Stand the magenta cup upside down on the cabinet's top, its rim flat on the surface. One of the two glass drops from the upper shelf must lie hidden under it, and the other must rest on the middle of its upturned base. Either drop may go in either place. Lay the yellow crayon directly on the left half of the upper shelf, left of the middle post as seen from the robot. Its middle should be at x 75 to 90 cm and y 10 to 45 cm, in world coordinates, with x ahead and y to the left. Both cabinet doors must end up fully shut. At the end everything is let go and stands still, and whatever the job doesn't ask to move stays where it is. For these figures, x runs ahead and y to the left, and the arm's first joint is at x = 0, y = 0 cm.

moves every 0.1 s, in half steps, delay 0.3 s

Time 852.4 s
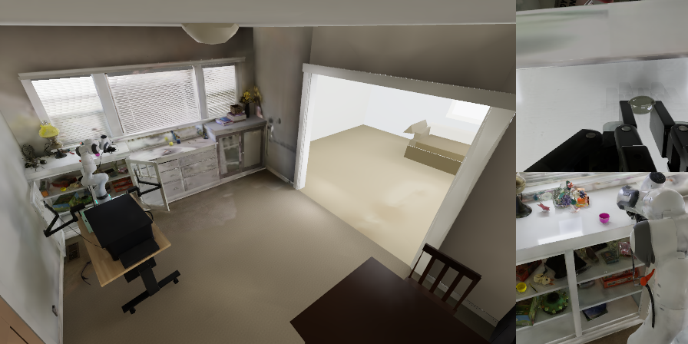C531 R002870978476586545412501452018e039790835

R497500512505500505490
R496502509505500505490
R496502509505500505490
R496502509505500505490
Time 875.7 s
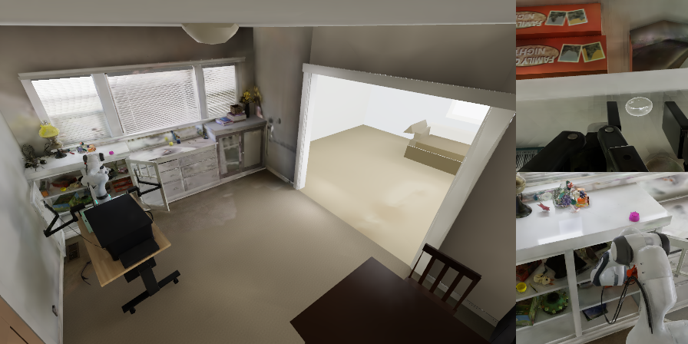C531 R000966962474585547412500452035e019833872

R493514513
R493512511
R496506507
R497502503502498500465
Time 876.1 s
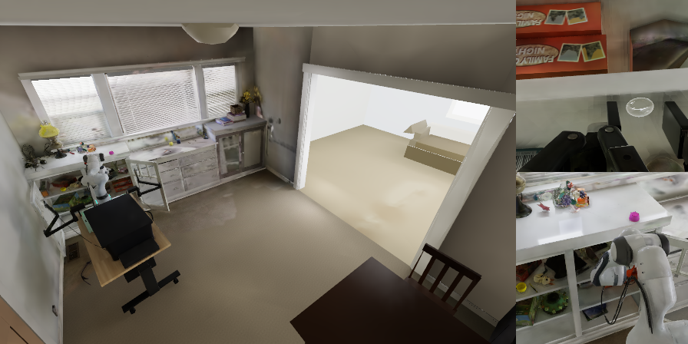C531 R000967963474584547412500452035e019834873

R500502498500498500465
R503502497500500500467
R503504495498500500477
R503504495498500500483
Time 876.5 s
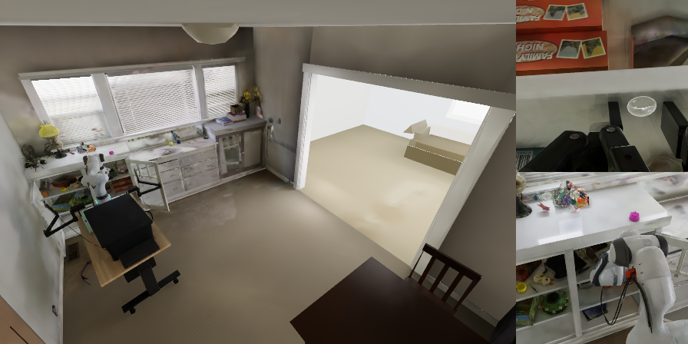C531 R000968965474584548413500452024e018836873

R503504495498500500483
R503504495498500500483
R503504495
R503504495
R503504495
R503504495
R503504495
R503504495
R503504495
R503504495
R503504495
R503504495
R503504495
R503504495
R509486486
R518470475
R542448450487502495490
R566426427479502491490
R592398402471504485490
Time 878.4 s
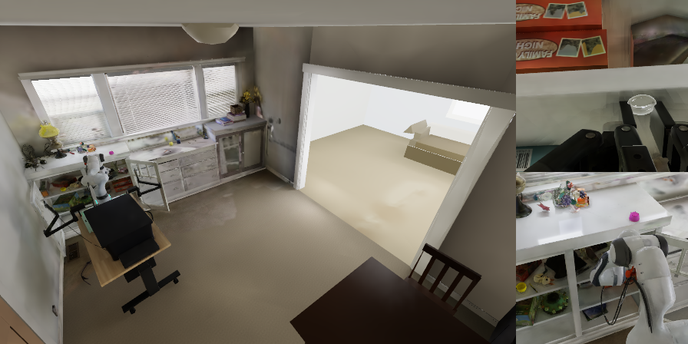C531 R000968965474584548413501451018e018834872

R608374387465506482490
R609344390467506484490
R604324395470508487490
R585304423481508494490
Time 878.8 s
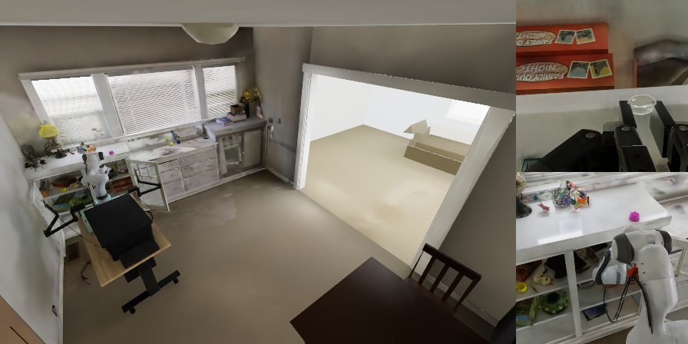C531 R000962956480590538412501452018e022823867

R570296446490506498490
R554292469498506502490
R545296484503504503490
R541298493505504503490
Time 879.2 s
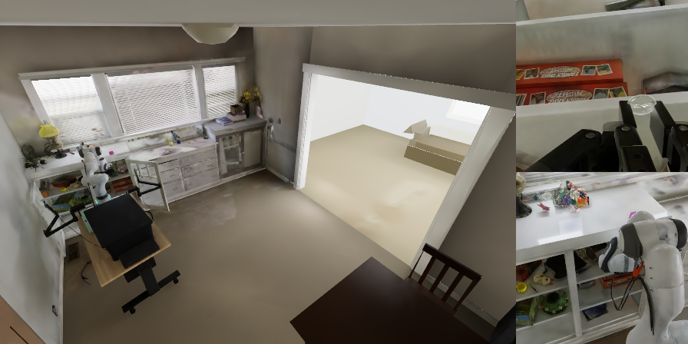C531 R000939948486595528411501454018e029803853

R539302499507504504490
R538302503507504504490
R537304507509504504490
R535302510509504504490
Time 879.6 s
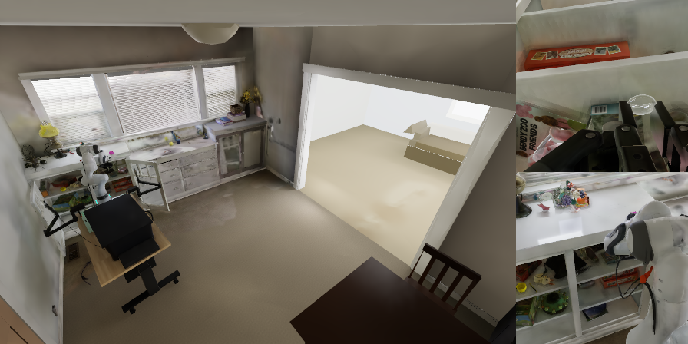C531 R000912949486595529410500456018e037791837

R532302513509504504490
R531306515509502504490
R529310519509502504490
R521336535511500505490
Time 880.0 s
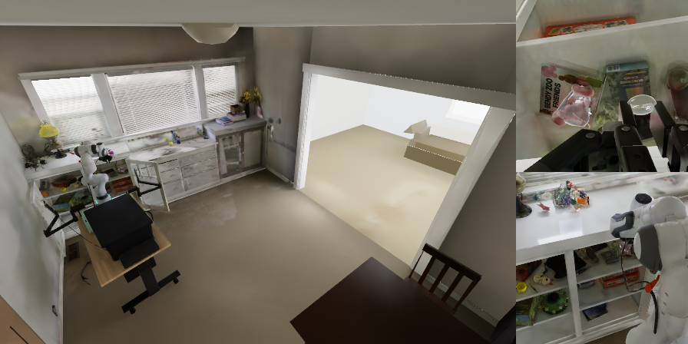C531 R002885952485593533409500459018e043786825

R512360554513498505490
R497408584515496507490
R485446609519492508490
R473480617516490510490
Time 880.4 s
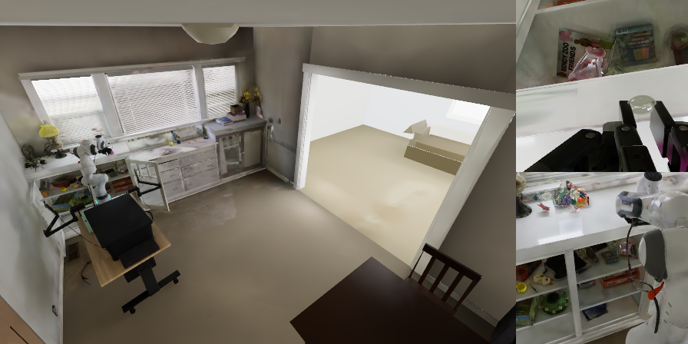C531 R006861957484591539408500461018e046784819

R466498623518490510490
R468502605516492510490
R472498588514494509490
R476488558510496509490
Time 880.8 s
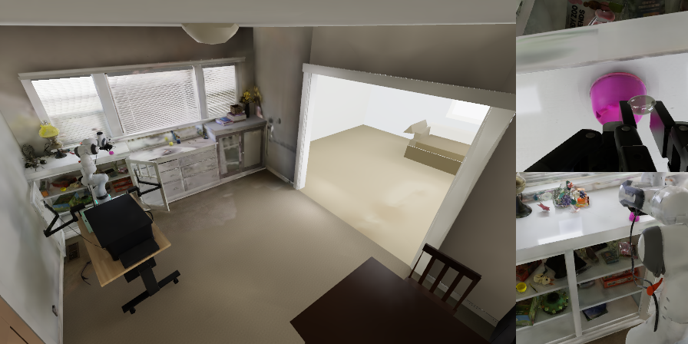C531 R006856969481588544409501458018e044785825

R481478537508496508490
R484472523506496508490
R486470515507496506490
R489474512507496506490
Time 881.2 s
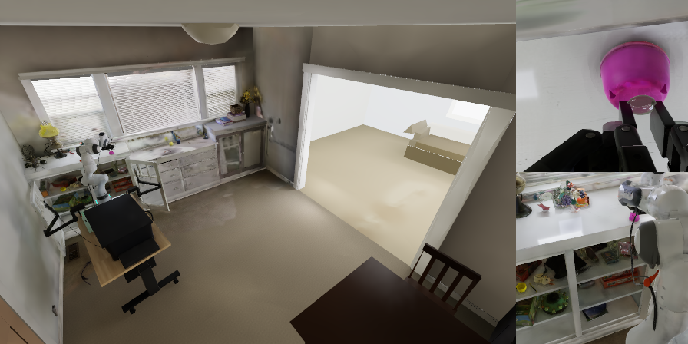C531 R004859978479586546410501457018e042788833

R490476510507496506490
R490482508505498505490
R493488505
R494494501
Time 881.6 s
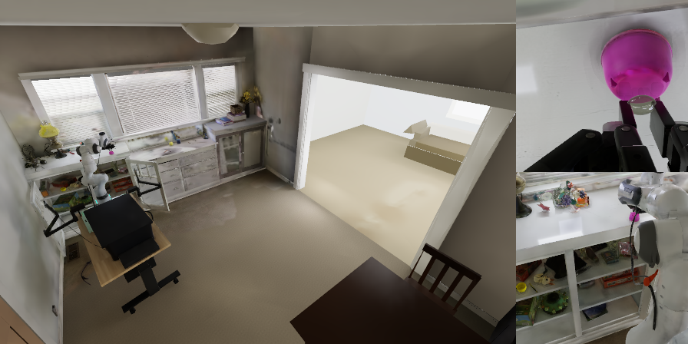C531 R003857979478585548410501456018e042788833

R496498499
hold
hold
hold
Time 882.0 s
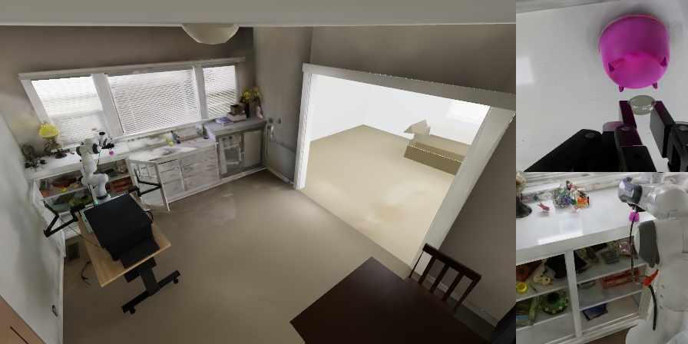C531 R002856980476584549410500456018e042788833

hold
R502508500
R503514503
R502520502
R502524502
R500524500
R500522498
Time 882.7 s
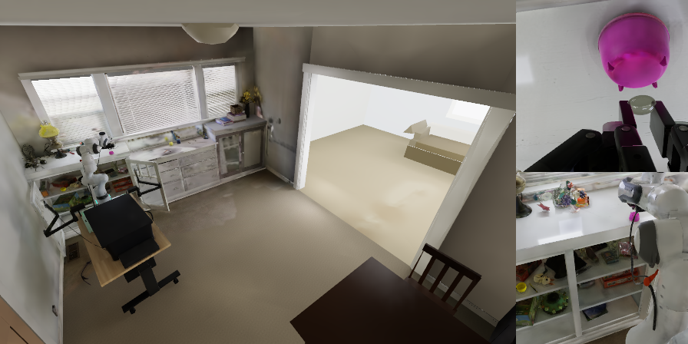C531 R002856980476584549410500456018e042789834

R500518498
R501516496
R501514496
R501512496
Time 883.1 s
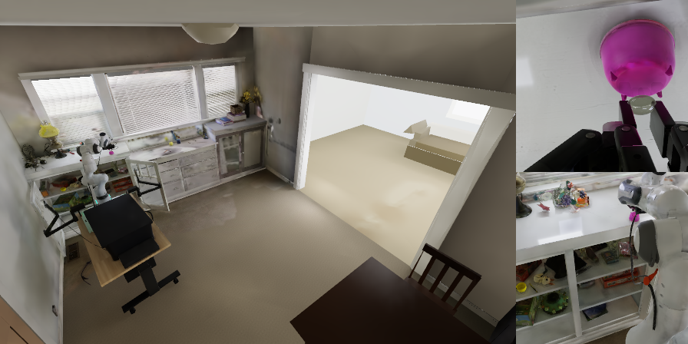C531 R002859981476584549410500456018e041789835

R501512496
R501512496
R501510496
R501508496
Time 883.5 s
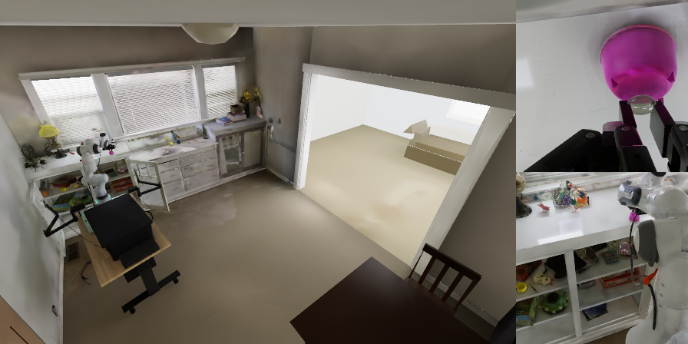C531 R002860981476584549410500456018e041789835

R501506496
R501506496
R501504496
R501502496
